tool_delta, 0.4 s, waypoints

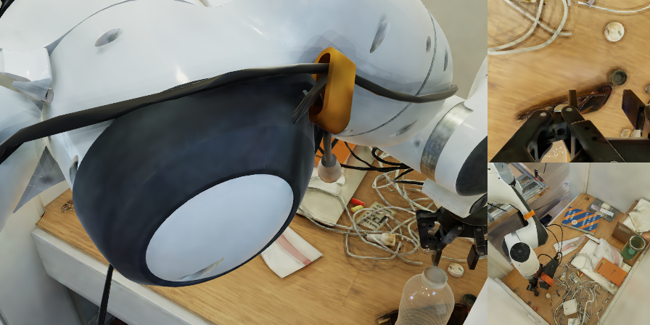R 331 564 467, 7 100 1, 98 -7 -18, 49. Camera 662, 0 62 78, 100 0 0

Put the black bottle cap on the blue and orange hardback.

R498543521498495535499
